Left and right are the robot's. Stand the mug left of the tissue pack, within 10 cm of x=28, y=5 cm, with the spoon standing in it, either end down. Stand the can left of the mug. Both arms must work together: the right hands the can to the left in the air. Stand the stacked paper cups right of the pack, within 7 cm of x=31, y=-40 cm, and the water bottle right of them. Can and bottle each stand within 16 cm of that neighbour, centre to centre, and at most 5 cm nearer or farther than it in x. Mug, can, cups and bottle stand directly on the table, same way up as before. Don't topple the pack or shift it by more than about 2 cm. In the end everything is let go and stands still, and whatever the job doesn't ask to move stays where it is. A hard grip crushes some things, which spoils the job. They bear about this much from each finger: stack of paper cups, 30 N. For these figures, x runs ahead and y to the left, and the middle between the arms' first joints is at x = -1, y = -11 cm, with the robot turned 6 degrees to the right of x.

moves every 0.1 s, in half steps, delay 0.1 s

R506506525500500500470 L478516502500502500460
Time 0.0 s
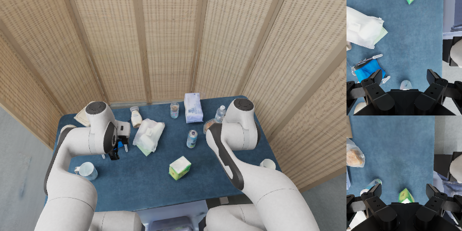C555 R567718363499600502507502400085e574634243 L442717355501600500506500400085e448634236

R511512549500500500470 L456532502498504500460
R522526597498500500472 L411566505496512502460
R534542638496500500487 L371596507494518503464
R545556673492498499500 L344622509492522503479
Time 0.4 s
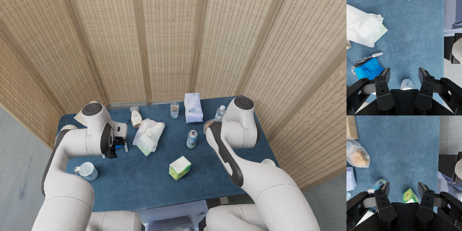C555 R568718369499600505506505400055e574633248 L436720355501600501504501400049e448633238

R553566694488498499500 L334634509488524503491
R556570703488498497500 L332638509486526503500
R554570706488496497500 L334636511485528505500
R552568704490496497500 L350622513485524505500
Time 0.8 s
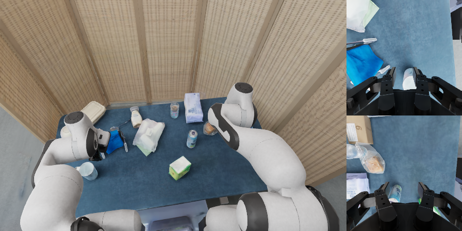C555 R575725397499600504505504400055e573627280 L411740355501600498491498400034e444629253

R550562702492496497500 L362608514487522505500
R546560700494496499500 L390582515489516505500
R545558697494496499500 L412562513491512505500
R538552679494498501500 L443538508493508505500
